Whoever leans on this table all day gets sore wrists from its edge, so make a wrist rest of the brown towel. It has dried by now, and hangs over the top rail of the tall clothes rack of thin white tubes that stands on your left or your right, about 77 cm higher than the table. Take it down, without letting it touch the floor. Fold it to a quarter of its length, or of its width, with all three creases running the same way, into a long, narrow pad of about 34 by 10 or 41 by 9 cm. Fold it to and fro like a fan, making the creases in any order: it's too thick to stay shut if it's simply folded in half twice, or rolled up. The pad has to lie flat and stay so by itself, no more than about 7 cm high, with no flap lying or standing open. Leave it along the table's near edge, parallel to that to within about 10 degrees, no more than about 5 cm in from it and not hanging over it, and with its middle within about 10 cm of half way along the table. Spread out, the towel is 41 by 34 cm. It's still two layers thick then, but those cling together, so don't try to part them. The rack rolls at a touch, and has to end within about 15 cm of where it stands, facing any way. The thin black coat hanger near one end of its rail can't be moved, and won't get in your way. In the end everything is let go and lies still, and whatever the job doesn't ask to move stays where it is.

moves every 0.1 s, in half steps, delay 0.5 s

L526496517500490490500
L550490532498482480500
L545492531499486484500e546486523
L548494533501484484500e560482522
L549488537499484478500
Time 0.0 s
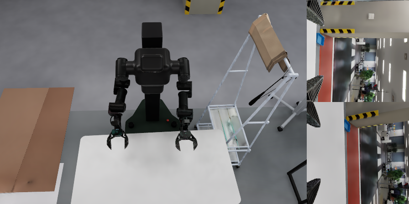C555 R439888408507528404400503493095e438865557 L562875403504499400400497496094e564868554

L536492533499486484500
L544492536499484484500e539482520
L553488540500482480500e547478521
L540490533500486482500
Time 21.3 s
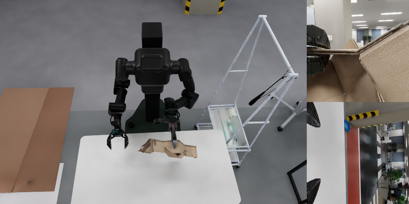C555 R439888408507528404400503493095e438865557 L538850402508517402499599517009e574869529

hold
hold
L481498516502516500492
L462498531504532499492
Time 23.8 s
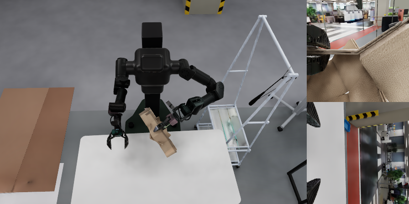C555 R439888408507528404400503493095e438865557 L504851433420545460539590521009e616837517

L505506503502524473492
L525518501503516467492
L539524502503510465492
L554530503503504467492
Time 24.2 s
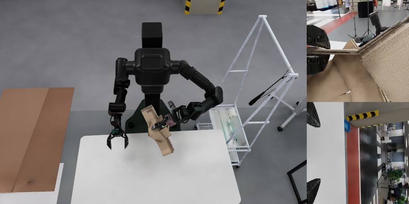C555 R439888408507528404400503493095e438865557 L500852438421559484558581512009e611835502

L560534504502500471492
L556534503501498475492
L556534504502498481492
L559536506501500485492
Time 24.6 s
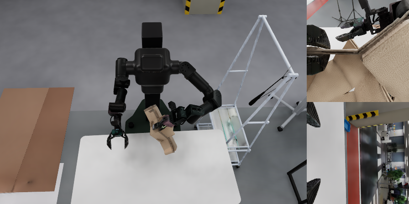C555 R439888408507528404400503493095e438865557 L505856439436576495576565506009e607831492

L566540504501498487492
L544528503502498491492
L544528503
L552536505
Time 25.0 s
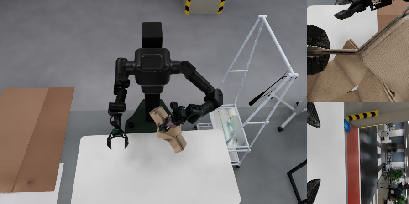C555 R439888408507528404400503493095e438865557 L515861439449586496585551507009e609828492

L568544504501498496492
L544528503
L544526503
L552534503
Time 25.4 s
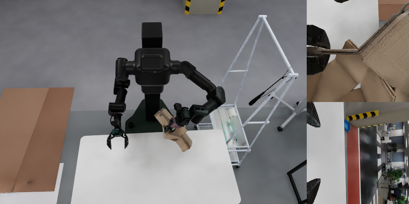C555 R439888408507528404400503493095e438865557 L525868441455589496589546506009e613826496

L568544502
L544528503
L544528503500500502492
L552534503
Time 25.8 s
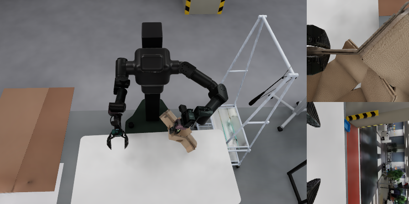C555 R439888408507528404400503493095e438865557 L535874441456590496589544507009e616825501

L568546504502496502492
L544528503
L544530503500498502492
L549538502
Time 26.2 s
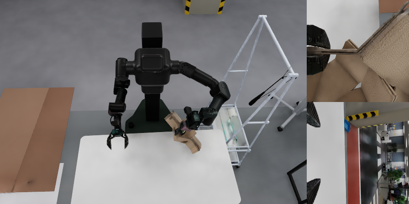C555 R439888408507528404400503493095e438865557 L544881442456590496589544506009e619824505

L564548505501498504492
L540530504
L541530502501498504492
L547538502499500506492
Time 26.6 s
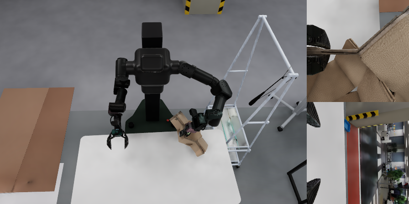C555 R439888408507528404400503493095e438865557 L554888443454589496588546507009e621824509

L560546504501496506492
L535528501501496506492
L535528501501498506492
L546536503499500506492e500498498
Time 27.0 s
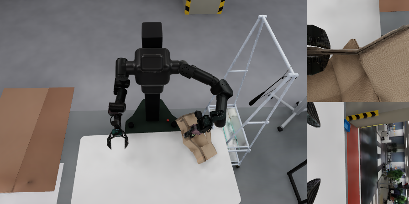C555 R439888408507528404400503493095e438865557 L563895444451587496587549506009e621825511

L554540503499498506492e506488499
L539528502
L531524502501498504492
L529522502
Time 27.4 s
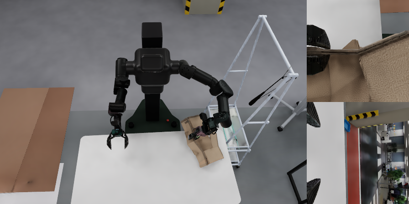C555 R439888408507528404400503493095e438865557 L573903444448585496585552506009e620827512

L527522502500500502492e507480494
L521518502e509476492
L526518505502500500492
L519514504
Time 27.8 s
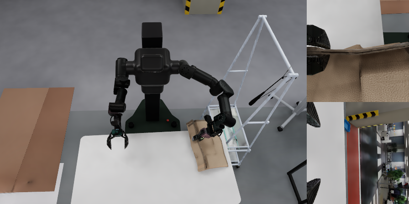C555 R439888408507528404400503493095e438865557 L581910445445583495583555506009e620827511

L516510501
L513510501500500502492
L513510501
L513512501
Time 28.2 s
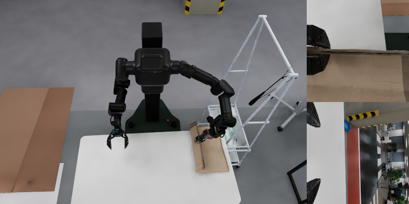C555 R439888408507528404400503493095e438865557 L586913445443582495581558506009e621824510

L508508500e503488497
L504504499e506486499
L507502503
hold
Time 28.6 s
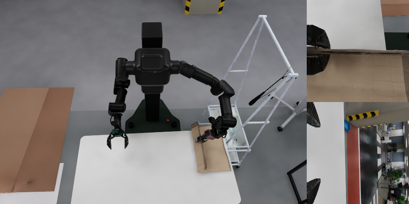C555 R439888408507528404400503493095e438865557 L589915445442581496581559507009e621824509

hold
hold
hold
L479500478498486502492
